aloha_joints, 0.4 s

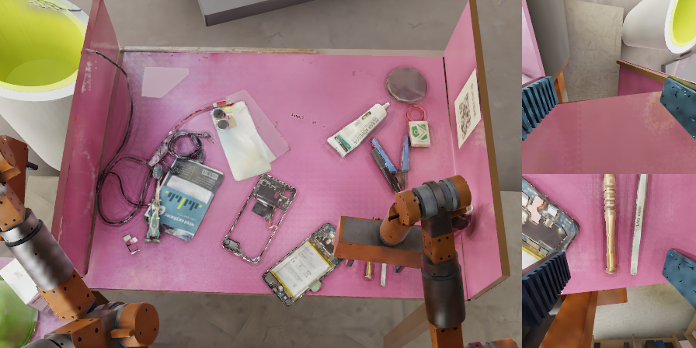R joints 128 -90 -103 -100 11 137 25, 372 -214 44, 0 0 -100, -12 -99 0, 78. L joints -121 -115 78 -120 34 125 -63, 461 392 117, 28 1 -96, 96 1 28, 88. Camera 73 -18 1166, 38 1 -92, 2 -100 0
[-2.114, -1.999, 1.354, -2.088, 0.585, 2.184, -1.098, 1.00, 2.232, -1.577, -1.795, -1.742, 0.186, 2.387, 0.438, 0.89]

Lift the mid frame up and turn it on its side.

[-2.108, -2.002, 1.355, -2.087, 0.584, 2.179, -1.099, 1.00, 2.234, -1.582, -1.781, -1.742, 0.195, 2.387, 0.439, 1.00]
